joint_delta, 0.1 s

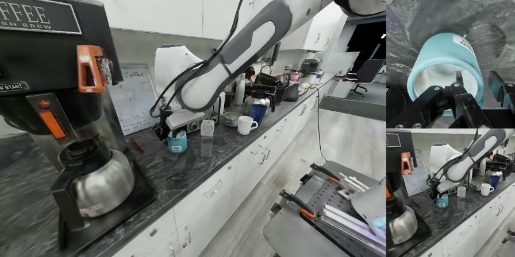R joints 29 32 12 -99 -18 141 40, 563 442 66, 21 4 -98, -17 98 0, 38. Camera 130 583 368, 75 -45 -49, -52 -85 -2

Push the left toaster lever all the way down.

R493473510506514465488499
